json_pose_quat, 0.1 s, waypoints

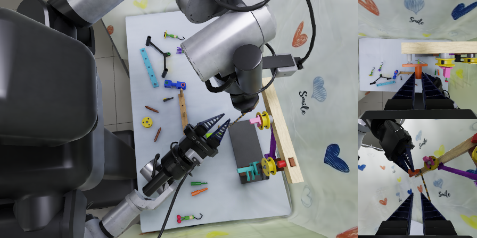R 404 -9 347, 72 47 50, 66 -69 -30, 22. L 441 21 431, 38 1 -92, 6 -100 1, 18. Camera 254 -169 970, 3 27 -96, 99 -12 0
{"right": {"position": [0.404, -0.009, 0.347], "rotation": [0.391, -0.496, -0.055, -0.773], "gripper": 0.022}, "left": {"position": [0.441, 0.021, 0.431], "rotation": [0.002, -0.981, -0.028, -0.194], "gripper": 0.018}}

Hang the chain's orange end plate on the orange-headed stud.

{"right": {"rotation": [0.394, -0.497, -0.051, -0.772]}, "left": {"position": [0.447, 0.022, 0.431], "rotation": [0.000, -0.980, -0.026, -0.196], "gripper": 0.003}}
